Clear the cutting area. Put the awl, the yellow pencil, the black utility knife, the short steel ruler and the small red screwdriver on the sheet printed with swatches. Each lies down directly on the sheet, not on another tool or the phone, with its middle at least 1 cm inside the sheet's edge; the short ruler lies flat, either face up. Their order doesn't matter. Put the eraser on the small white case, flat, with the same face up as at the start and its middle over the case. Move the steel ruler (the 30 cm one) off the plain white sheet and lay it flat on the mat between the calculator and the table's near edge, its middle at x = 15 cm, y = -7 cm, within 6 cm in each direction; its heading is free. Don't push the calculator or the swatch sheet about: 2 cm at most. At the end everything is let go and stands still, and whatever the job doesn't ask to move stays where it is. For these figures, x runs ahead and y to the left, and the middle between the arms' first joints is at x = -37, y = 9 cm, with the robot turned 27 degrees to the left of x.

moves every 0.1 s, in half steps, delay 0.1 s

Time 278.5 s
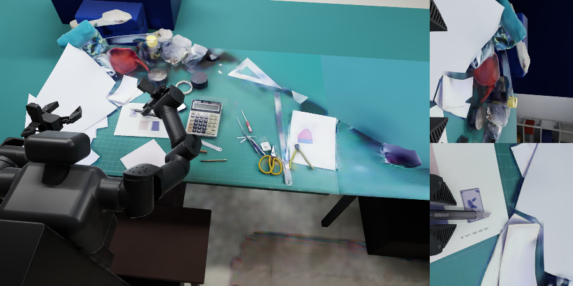C557 R409810501439577520531500595027e469756402 L342764476524527593597496476108e320792349

R500468500
R502470502
R502482502
R502492502
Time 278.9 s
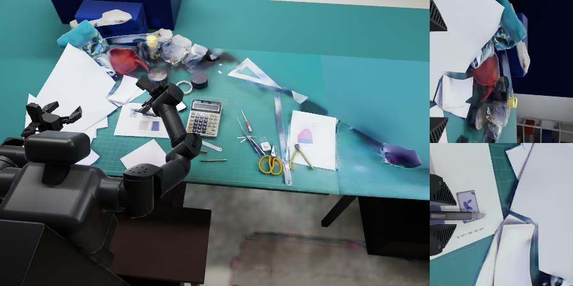C557 R408805501439577520531500595027e469756403 L342764476524527593597496476108e320792349

R502496500
R502496500
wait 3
R512496508502502500500e502500500
R541490525504508497500e506498499
R586482545505518495500e510494500
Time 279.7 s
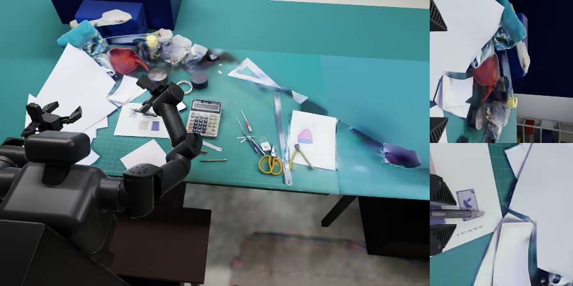C557 R412804503440577522533499595027e470755403 L342764476524527593597496476108e320792349

R629472559509526492500e516492499
R669466563508532490500e522490498
R700466555506538491500e524488497
R726468542504544491500e527488495
